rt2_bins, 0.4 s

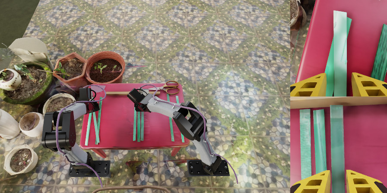R 357 31 26, 42 6 -91, 0 -100 -7, 14. L 357 344 15, 42 11 -90, 27 -96 0, 25. Camera -92 9 995, 47 1 -88, -1 -100 -1

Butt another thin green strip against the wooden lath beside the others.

0 128 128 129 129 127 129 186 128 128 128 128 129 128 255
